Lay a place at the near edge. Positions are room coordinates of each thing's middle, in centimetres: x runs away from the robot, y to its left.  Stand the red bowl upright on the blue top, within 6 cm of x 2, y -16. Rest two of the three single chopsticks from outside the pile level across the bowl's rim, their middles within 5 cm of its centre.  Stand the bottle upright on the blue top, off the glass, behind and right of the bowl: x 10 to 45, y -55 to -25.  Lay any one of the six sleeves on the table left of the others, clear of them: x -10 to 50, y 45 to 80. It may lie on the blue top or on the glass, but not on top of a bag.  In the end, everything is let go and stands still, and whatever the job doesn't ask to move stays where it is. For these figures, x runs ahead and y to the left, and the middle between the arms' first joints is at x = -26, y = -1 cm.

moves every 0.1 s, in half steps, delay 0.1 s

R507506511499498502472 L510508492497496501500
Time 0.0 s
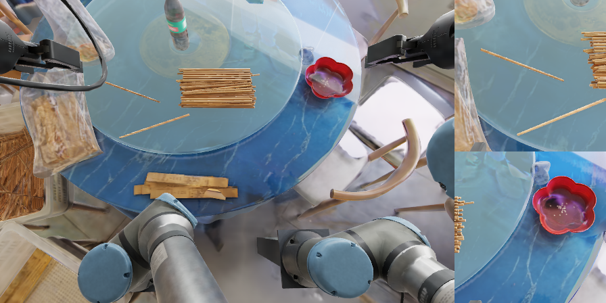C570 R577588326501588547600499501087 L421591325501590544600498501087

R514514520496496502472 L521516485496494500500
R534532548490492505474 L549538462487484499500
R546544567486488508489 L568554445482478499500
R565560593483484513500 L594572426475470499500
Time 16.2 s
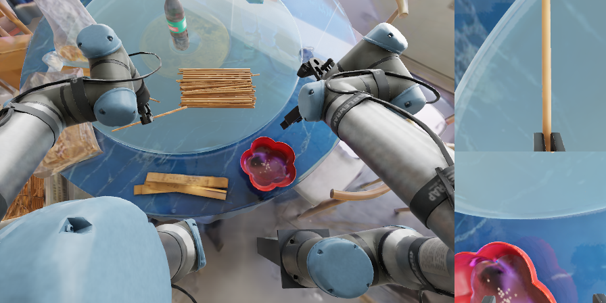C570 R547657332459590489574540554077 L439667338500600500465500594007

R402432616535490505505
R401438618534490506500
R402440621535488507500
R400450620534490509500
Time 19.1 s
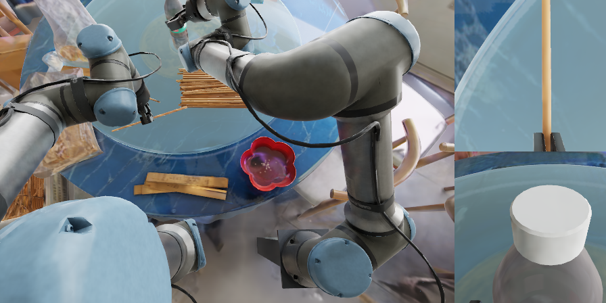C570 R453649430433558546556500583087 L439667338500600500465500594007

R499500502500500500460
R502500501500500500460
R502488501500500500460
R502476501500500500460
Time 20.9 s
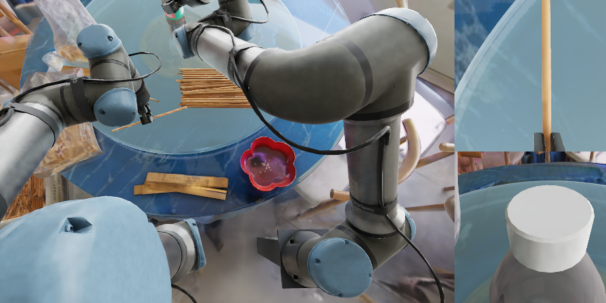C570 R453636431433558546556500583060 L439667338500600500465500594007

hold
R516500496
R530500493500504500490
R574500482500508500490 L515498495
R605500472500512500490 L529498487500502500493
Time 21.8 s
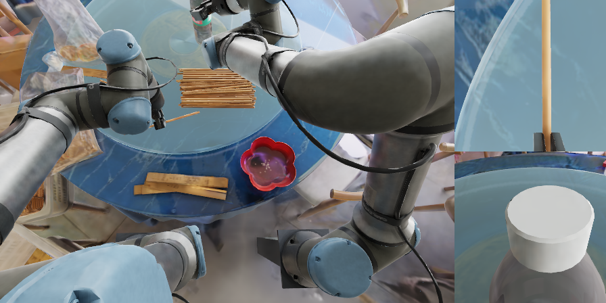C570 R480636423438558553565500576060 L452666333500600500469500595007

R656500458500518500490 L647494439500516500493
R656500458500518500490 L647494439500514500493
R654500457500518500490 L647494439500514500493
R656500458500516500490 L646494436500516500493
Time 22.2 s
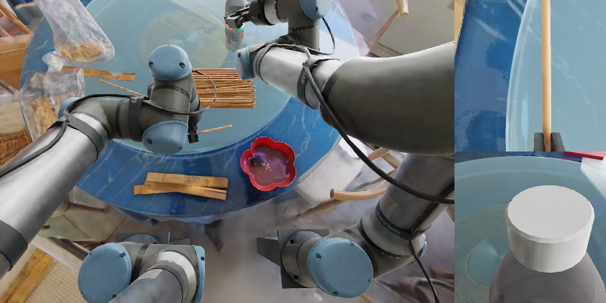C570 R508635416444558559573500569060 L478665322500600500478500598007

R654500457500516500490 L646492441500516500493
R656500458500516500490 L646492441500516500493
R653500459500518500490 L646492441500514500493
R656498458500518500490 L647494439500514500493
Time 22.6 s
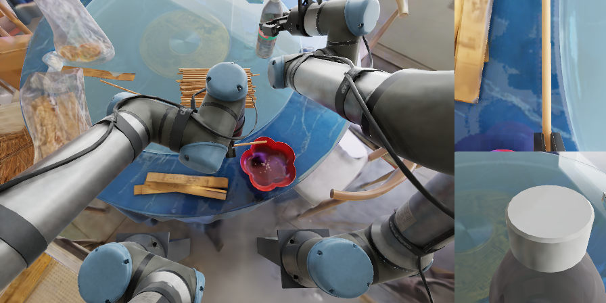C570 R536635408450557565579500561060 L505664311500600500488500599007

R654500457500518500490 L646504441500514500493
R654500457500516500490 L643512441500516500493
R654502457500516500490 L599546459500510500493
R654500457500516500490 L557572476500506500493
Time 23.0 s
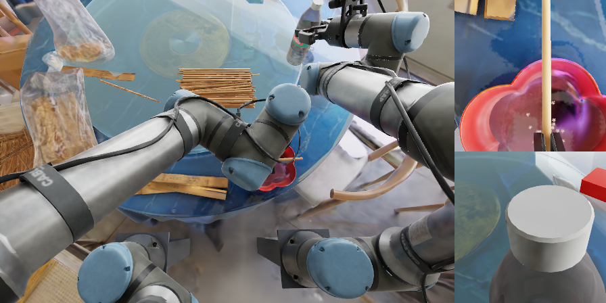C570 R564635401458557570586500552060 L530665301500600500497500600007

R654504457500518500490 L516572493
R654506457499518502490 L506550494
R628550465497514501490 L498522499
R602592470497510501490 L498510499
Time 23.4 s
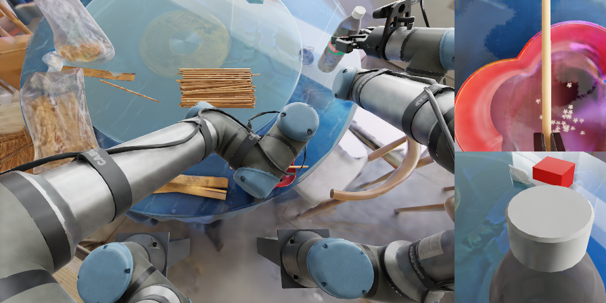C570 R592635393466557575591500542060 L535676299500600500499500600007

R550616486
R523606493
R500572500
R499550497
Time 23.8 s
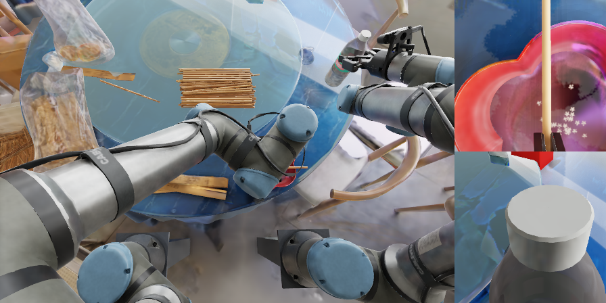C570 R602653391468557575592500539060 L535676299500600500499500600007

R498520499
R498512499
R500504500
R500504500
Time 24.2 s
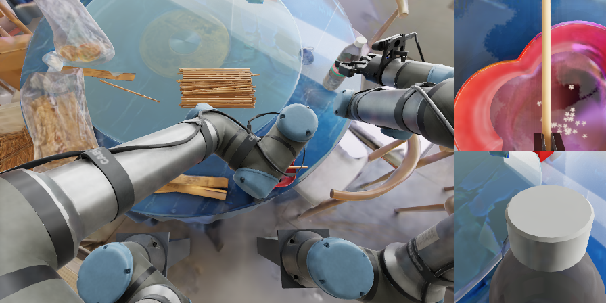C570 R602656391468558575592500539060 L535676299500600500499500600007

R500504500
hold
hold
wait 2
R500500500500500500528 L500500500500500500514
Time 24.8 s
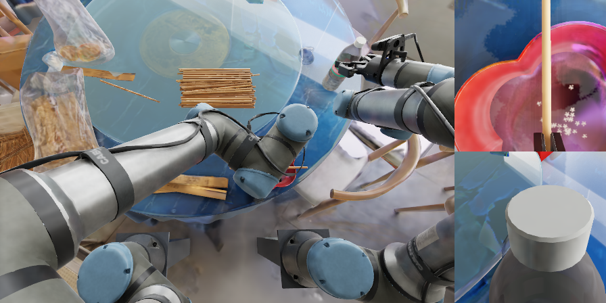C570 R602657391468558575592501539060 L535676299500600500499500600007

R500500500500500500528 L500500500500500500512
R500500500500500500528 L500484500500500500512
R500500500500500500521 L500466500
R506492487500500500510 L485426510501502498506
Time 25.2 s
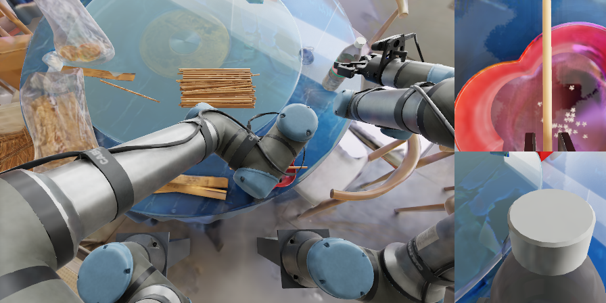C570 R602657391468558575592501539083 L535675299499600500499500600019

R510484476 L470398519501502498506
R522460443 L424414548501506498506
R532442424 L390448567500510500500
R541428405 L362484582500512500500
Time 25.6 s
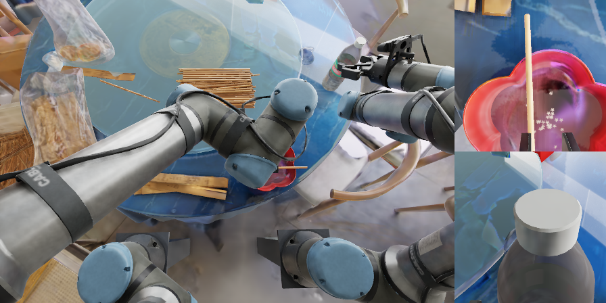C570 R604653385468558575592501539087 L526661304500600500501500600025

R541428405 L361490580500512500500
R530446427 L360496581500512500500
R519462449 L360494581500512500500
R508486479 L360494581500512500500
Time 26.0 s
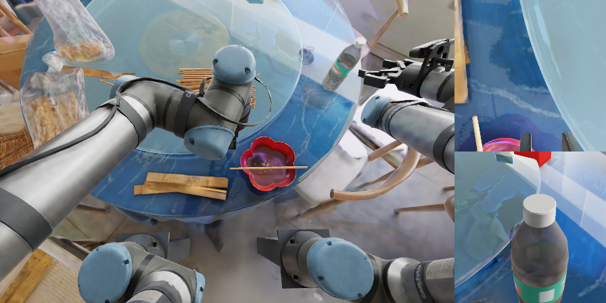C570 R611641370468558575592500539087 L501659319500600500509500600025

R503494490 L360494581500512500500
L360494581500512500500
L361492584502512501500
L361494584500512500500
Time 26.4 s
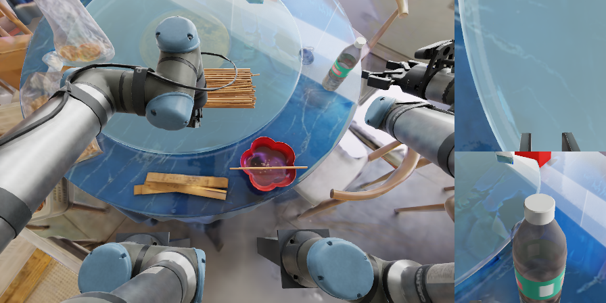C570 R611640368468558575592500539087 L479658332500600500515500599025

L361494584500514500500
L359494583500512500500
L360494581502512501500
L359494583500512500500
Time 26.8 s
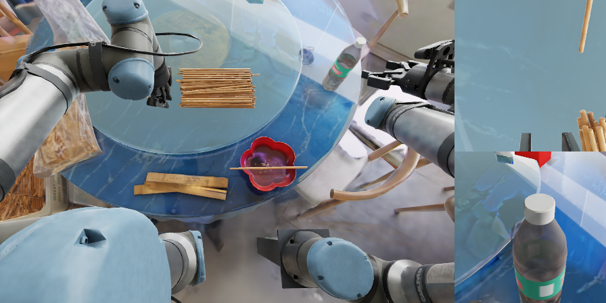C570 R611640368468558575592500539087 L454657347500600500523500597025

L361494584500514500500
L361494584500512500500
L362496582500512500500
L369496578500510500500
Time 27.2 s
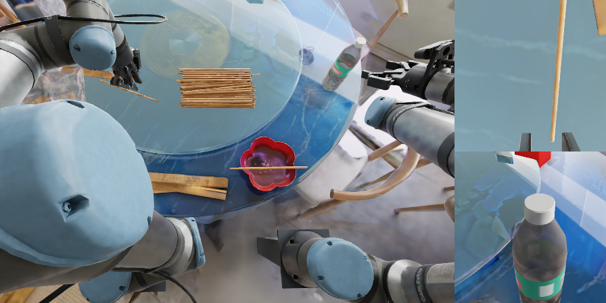C570 R611640368468558575592500539087 L425656364500600500531500595025

L377496573500512500500
L411496551500508500500
L439498536
L476500513
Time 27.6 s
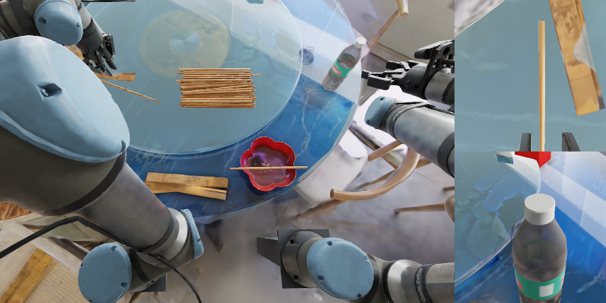C570 R611640368468558575592500539087 L406655376500600500537500593025

L489500507
hold
hold
L508514495
L516528493
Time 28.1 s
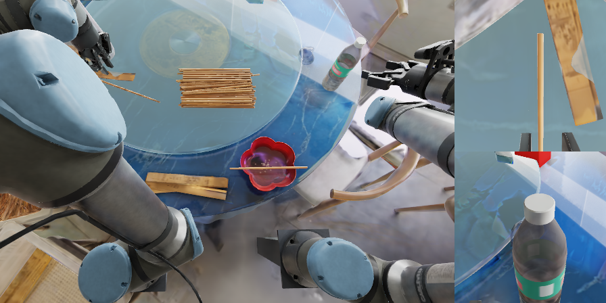C570 R611640368468558575592500539087 L403655377500600500537500593025

L535570484500502500500
L549598481
L545614480
L528604489
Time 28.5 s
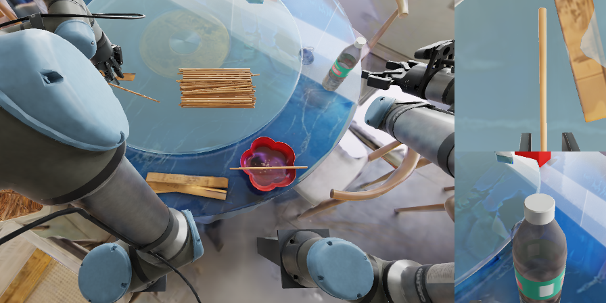C570 R611640368468558575592500539087 L409668375500600500538500593025

L510574495
L507548497
L503516499500500500475
L503508499500500500475
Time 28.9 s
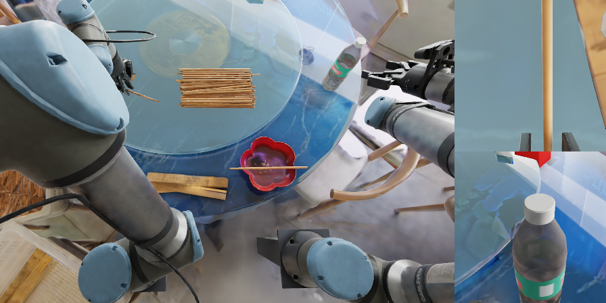C570 R611640368468558575592500539087 L411680374500600500538500593025

L501502498500500500476
L501502498500500500492
L501490498500500500493
L501478498500500500493
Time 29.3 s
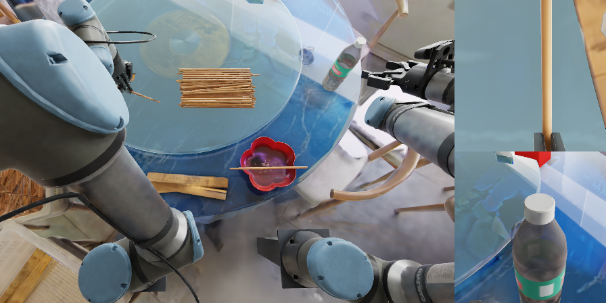C570 R611640368468558575592500539087 L411680374500600500538500593007

L501448498500502500493
L501424503
L501428503
L501448503
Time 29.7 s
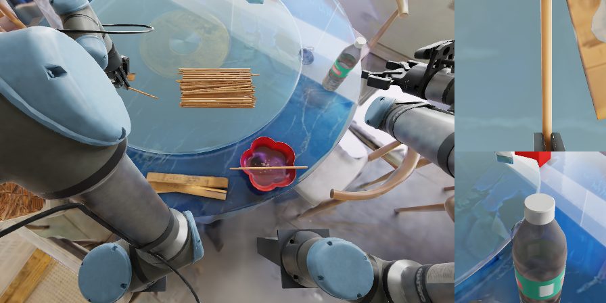C570 R611640368468558575592500539087 L411672373500600500538500592007

L500476500
L500486500
hold
hold
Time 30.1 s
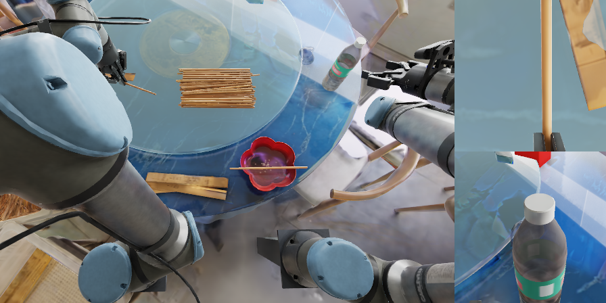C570 R611640368468558575592500539087 L411667373500600500538500592007

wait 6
L513500494500498500493
L526500488
L564498468500494500493
L588498455500492500493
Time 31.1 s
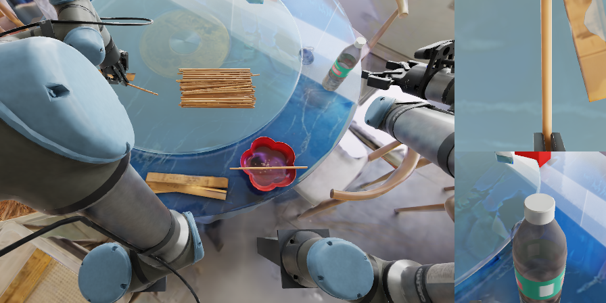C570 R611640368468558575592500539087 L415667372500600500537500593007

L619496438500488500493
L628496435500488500493
L637496428500488500493
L636496430500488500493
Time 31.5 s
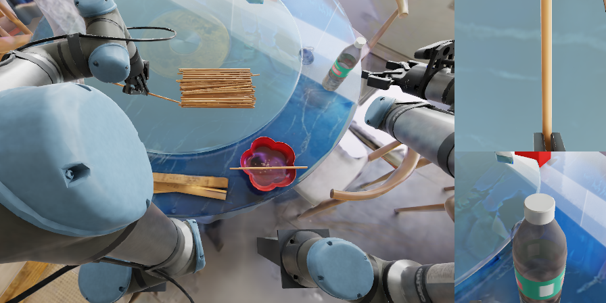C570 R611640368468558575592500539087 L432666363500600500532500595007

L637496428500486500493
L636494430500486500493
L636496430500488500493
L636496430500488500493
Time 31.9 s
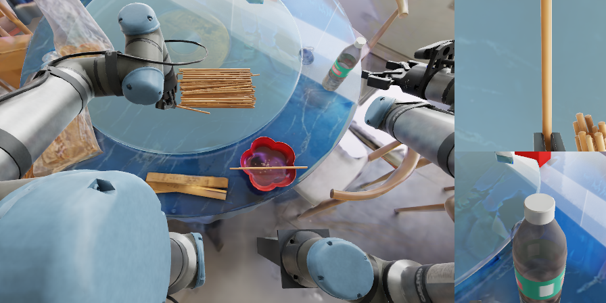C570 R611640368468558575592500539087 L460665348500600500523500597007

L637496428501488498493
L637494428501486498493
L636496430500488500493
L636496430500488500493
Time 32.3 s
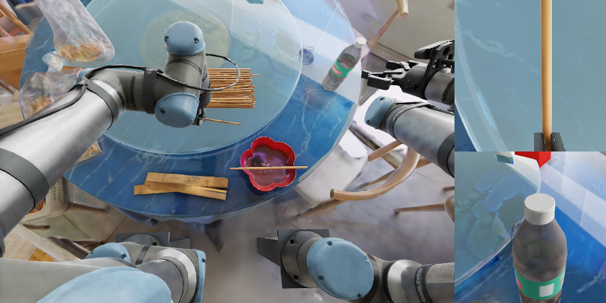C570 R611640368468558575592500539087 L484664335500600500515500599007

L635496427500488500493
L636494430500486500493
L637494431500486500493
L637496431500488500493
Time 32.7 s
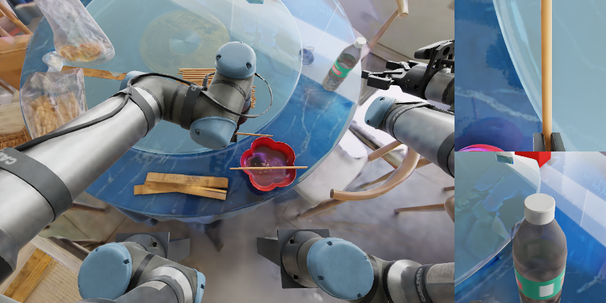C570 R611640368468558575592500539087 L509663322500600500507500600007

L633510431500488500493
L632520432500488500493
L588552455500492500493
L551574477
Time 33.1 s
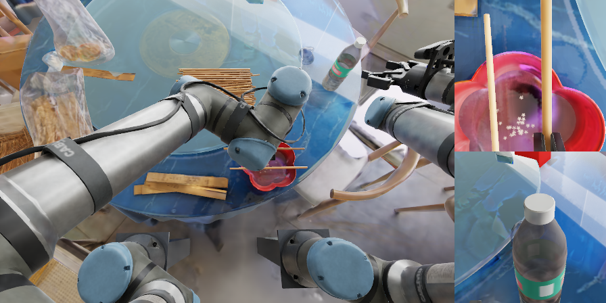C570 R611640368468558575592500539087 L532665310500600500500500600007

L512570496
L505548496
L499520497
L501512498
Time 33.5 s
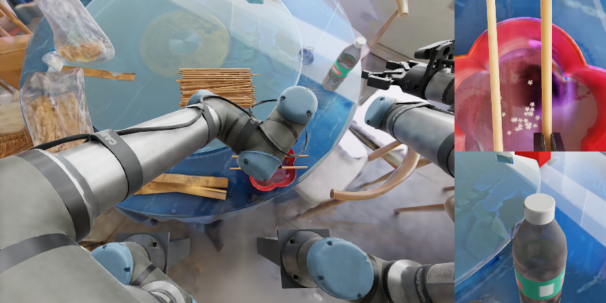C570 R611640368468558575592500539087 L536675308500600500499500600007

hold
hold
hold
hold
L500500500500498500514
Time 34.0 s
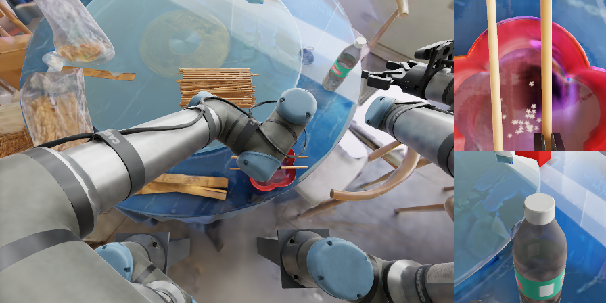C570 R611640368468558575592500539087 L536676308500600500499500600007

L500500500500498500512
L500488500500500500512
L500476500
L500444500500500500540
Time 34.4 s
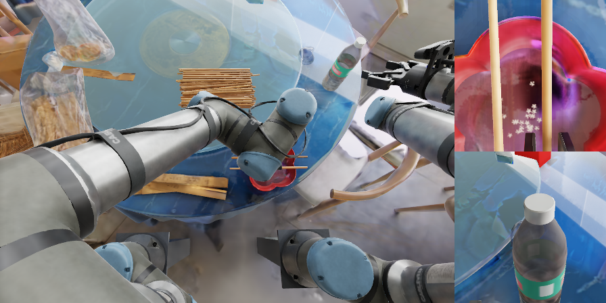C570 R611640368468558575592500539087 L536676308500600500499500600019

L500420500500500500540
L501388503500500500540
L500374500500500500540
L499378502501500498540
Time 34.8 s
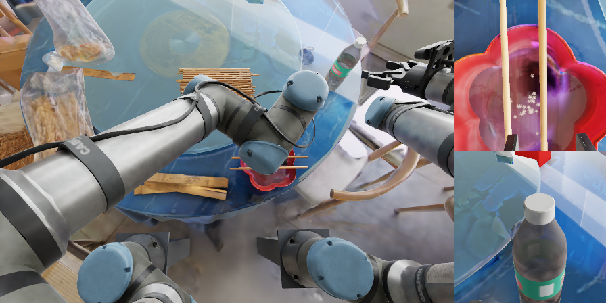C570 R611640368468558575592500539087 L536661308499600500499500600051

L500392500501500498530
L500426500501500498518
L500448500500498500506
L500480500
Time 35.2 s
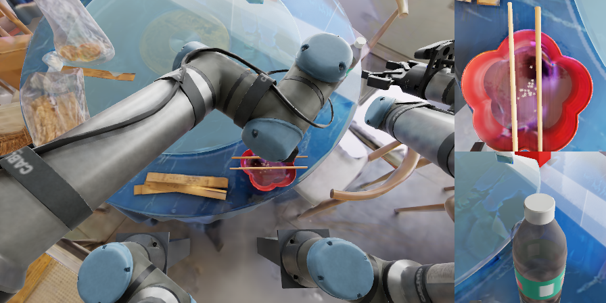C570 R611640368468558575592500539087 L536643308500600500499500600087

L500490500
hold
hold
hold
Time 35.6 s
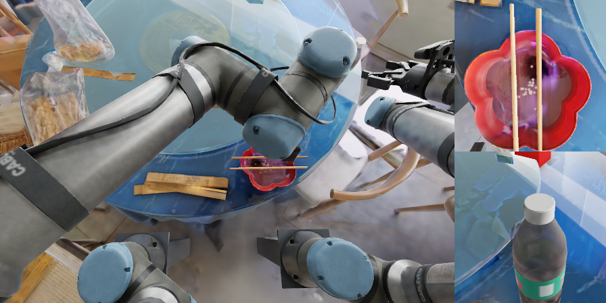C570 R611640368468558575592500539087 L536642308500600500499500600087

hold
hold
hold
hold
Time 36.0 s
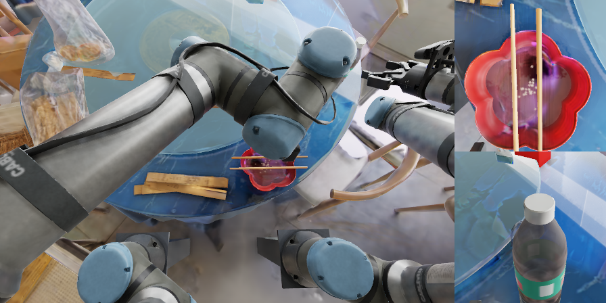C570 R611640368468558575592500539087 L536641308500600500498500600087

hold
hold
hold
hold
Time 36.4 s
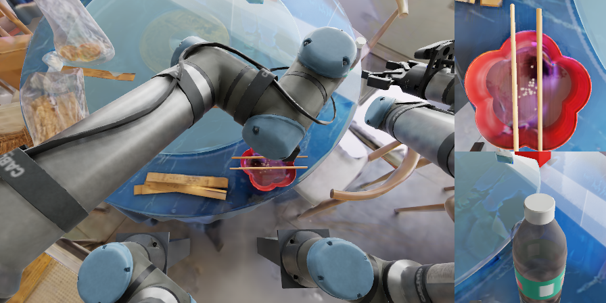C570 R611640368468558575592500539087 L536641308500600500498500600087

hold
hold
hold
hold
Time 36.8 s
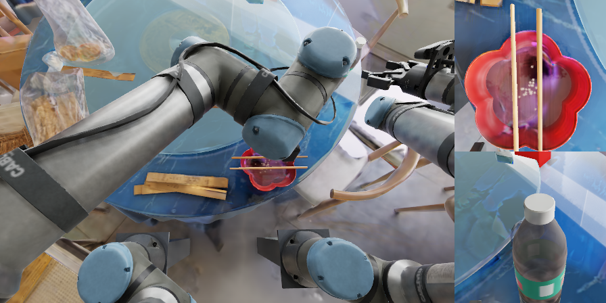C570 R611640368468558575592500539087 L536641308500600500498500600087

done
